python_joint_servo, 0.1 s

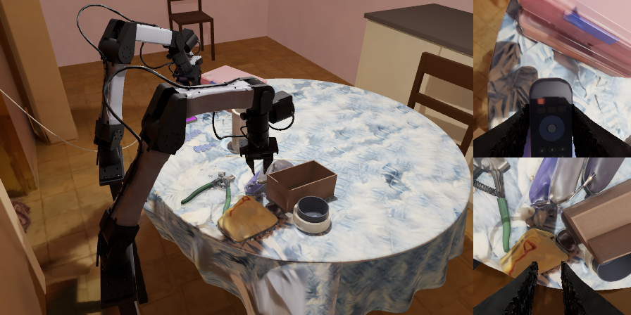R joints 17 123 115 -78 0 -59, 413 -107 131, 6 2 -100, 97 -25 5, 28. L joints 40 110 90 -46 2 -14, 356 521 123, 34 23 -91, 78 -61 13, 46. Camera 103 -906 770, 24 79 -57, 96 -29 0
right.servo_j([0.289, 2.147, 2.014, -1.369, 0.001, -1.036])
right.gripper.move(0.028)
left.servo_j([0.703, 1.925, 1.572, -0.799, 0.039, -0.248])
left.gripper.move(0.046)

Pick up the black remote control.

right.servo_j([0.370, 2.100, 1.811, -1.203, 0.005, -1.216])
right.gripper.move(0.029)
left.servo_j([0.707, 1.923, 1.563, -0.789, 0.052, -0.238])
left.gripper.move(0.041)
